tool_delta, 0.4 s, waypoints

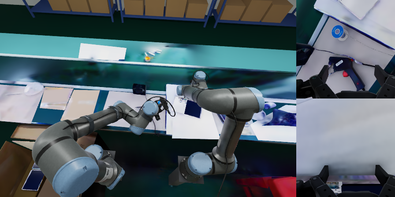R 392 1066 738, 0 100 0, 95 0 -30, 88. L 64 899 521, 14 88 46, 46 35 -81, 87. Camera 1079, 2 82 57, 100 -2 0

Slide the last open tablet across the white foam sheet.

R471502498500500506501 L500500500500500500501
